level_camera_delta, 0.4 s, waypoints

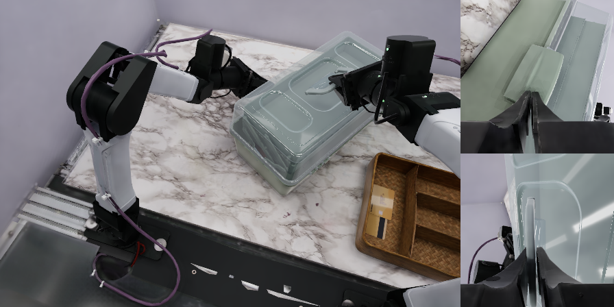R 237 486 488, -8 50 86, 36 82 -45, 7. L 94 591 579, 83 37 41, 28 -92 25, 0. Camera 714, -1 85 52, 100 1 0

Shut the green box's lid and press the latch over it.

R500514497496499497523 L498496502500503499540
